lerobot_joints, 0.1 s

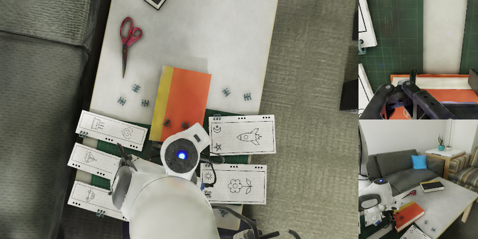R joints 13 76 2 -105 33 183 -10, 457 75 32, -2 0 -100, 18 98 0, 72. Camera 506 109 965, 5 -5 -100, 0 -100 5
{"j1.pos": 13.4, "j2.pos": 76.4, "j3.pos": 1.8, "j4.pos": -105.3, "j5.pos": 33.3, "j6.pos": 183.1, "j7.pos": -10.4, "grip.pos": 82}

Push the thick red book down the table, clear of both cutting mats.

{"j1.pos": 14.4, "j2.pos": 77.0, "j3.pos": 0.2, "j4.pos": -102.3, "j5.pos": 33.3, "j6.pos": 181.0, "j7.pos": -9.8, "grip.pos": 82}
